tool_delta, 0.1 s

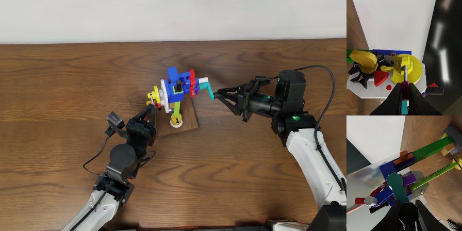R 141 683 342, -83 35 44, 12 88 -47, 16. L -60 683 297, 30 4 95, 0 -100 4, 8. Camera 932, 0 93 38, 100 0 0

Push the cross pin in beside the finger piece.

R500500500500500500484 L501500502501500500492
